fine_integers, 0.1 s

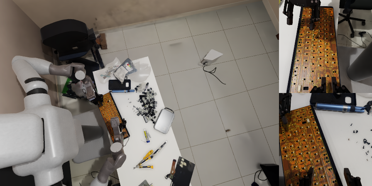R 292 6 60, 10 68 -72, 99 -16 -1, 61. L 195 150 58, 12 -75 -65, -99 -16 0, 11. Camera 409 -80 1132, 7 21 -97, 96 -29 1
29159,550,5991,-19362,-16362,-7610,6084,19536,15005,5839,18570,-15850,8543,1098

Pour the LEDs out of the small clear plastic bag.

31979,2860,6407,-20103,-15681,-7919,6219,19536,15006,5839,18570,-15841,8546,1101
